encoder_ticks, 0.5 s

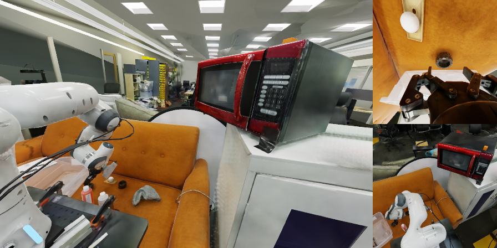R joints -2 86 28 -93 4 171 -109, 467 323 70, -13 47 -87, -97 -26 0, 86. Camera -120 -463 817, 92 18 -34, 22 -97 7
2021,3032,2361,993,2099,3995,809,86

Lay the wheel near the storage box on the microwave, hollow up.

2046,3091,2361,1069,2093,3983,810,86
